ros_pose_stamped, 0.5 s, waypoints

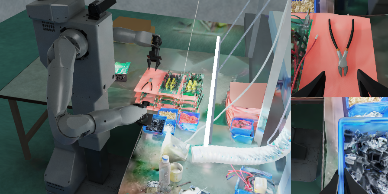R 381 -59 167, -4 58 -81, 100 8 1, 7. L 239 485 206, 7 -70 -71, -100 -9 -1, 45. Camera 881 -1455 1362, -28 78 -56, 94 34 0
right_pose: {position: {x: 0.3813, y: -0.0587, z: 0.1667}, orientation: {x: -0.645, y: -0.700, z: -0.211, w: 0.222}}
right_gripper: {position: 0.0067}
left_pose: {position: {x: 0.2388, y: 0.4846, z: 0.2058}, orientation: {x: 0.682, y: -0.624, z: 0.284, w: 0.254}}
left_gripper: {position: 0.0448}

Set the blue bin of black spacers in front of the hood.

right_pose: {position: {x: 0.3763, y: -0.1016, z: 0.0775}, orientation: {x: -0.636, y: -0.711, z: -0.204, w: 0.221}}
right_gripper: {position: 0.0000}
left_pose: {position: {x: 0.2391, y: 0.4848, z: 0.2055}, orientation: {x: 0.681, y: -0.624, z: 0.286, w: 0.253}}
left_gripper: {position: 0.0446}
